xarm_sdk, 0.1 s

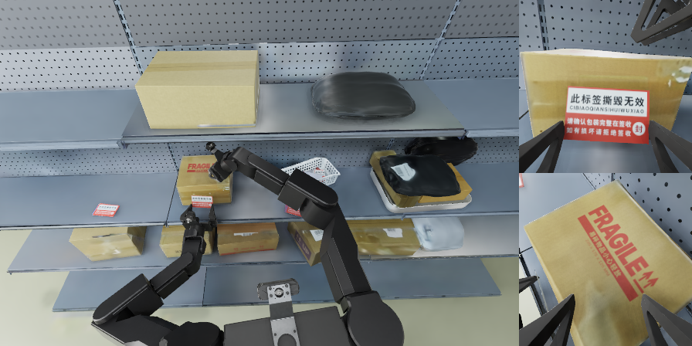R 744 137 157, 43 52 -74, 78 -63 1, 67. L 648 213 60, 98 -19 11, -20 -98 6, 84. Base. Camera -4 64 925, 67 -9 -73, -15 -99 -2
right.set_servo_cartesian([743.8, 137.1, 157.0, 179.4, -42.6, 51.4])
right.set_gripper_position(570)
left.set_servo_cartesian([648.5, 212.8, 59.7, 31.2, -82.9, 137.7])
left.set_gripper_position(714)
base.move(0.0, 0.0, 0.0)

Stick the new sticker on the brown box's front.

right.set_servo_cartesian([743.7, 138.3, 145.9, 179.9, -42.6, 52.7])
right.set_gripper_position(580)
left.set_servo_cartesian([653.5, 210.9, 57.3, 32.1, -82.6, 138.1])
left.set_gripper_position(683)
